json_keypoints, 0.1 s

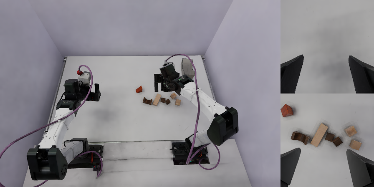R 327 -170 180, 63 2 -78, 4 -100 1, 90. L 310 263 168, 78 -25 -57, -25 -96 8, 91. Camera -166 18 952, 51 -4 -86, -4 -100 3
{"right": {"points": [251.5, -171.7, 273.4, 324.8, -114.9, 179.6, 328.7, -224.6, 180.4]}, "left": {"points": [216.6, 293.2, 236.7, 296.5, 209.7, 172.4, 324.2, 316.7, 163.6]}}

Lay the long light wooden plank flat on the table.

{"right": {"points": [236.0, -157.4, 283.4, 314.2, -102.1, 192.3, 315.1, -212.9, 193.2]}, "left": {"points": [216.7, 293.2, 236.8, 296.6, 209.8, 172.7, 324.3, 316.7, 163.8]}}
